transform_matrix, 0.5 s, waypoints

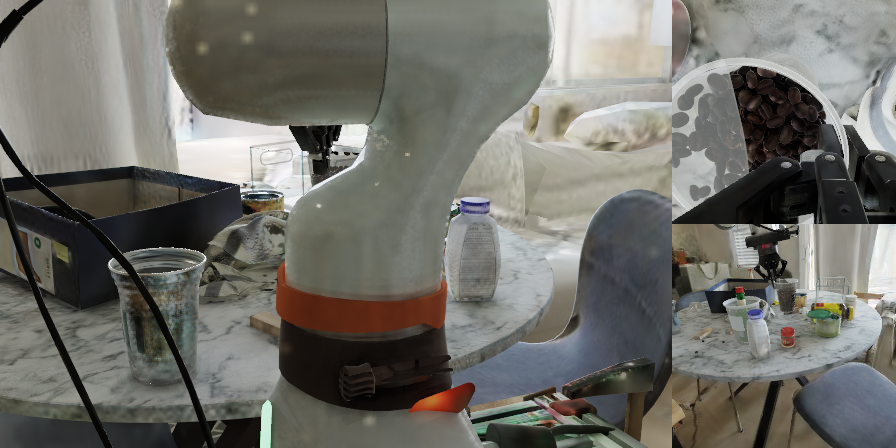R 607 -202 152, 10 -10 -99, -62 77 -14, 4. Camera -474 213 353, 90 -36 -25, -38 -93 0
matrix: -0.780 -0.618 0.102 0.607 -0.626 0.774 -0.097 -0.202 -0.019 -0.139 -0.990 0.152; gripper: 0.004

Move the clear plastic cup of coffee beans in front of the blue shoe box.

matrix: -0.778 -0.623 0.083 0.586 -0.629 0.771 -0.101 -0.171 -0.001 -0.131 -0.991 0.227; gripper: 0.000
